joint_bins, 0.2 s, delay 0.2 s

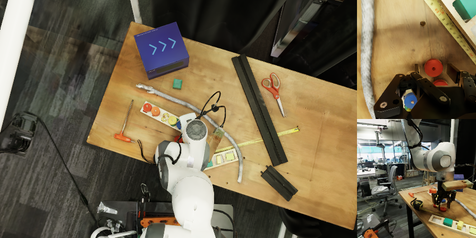R joints -23 15 14 -141 -6 155 -68, 475 -61 16, 0 0 -100, -90 43 0, 55. Camera 332 -14 1374, 17 1 -99, 6 -100 0

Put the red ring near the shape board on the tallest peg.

128 129 128 129 128 127 128 63
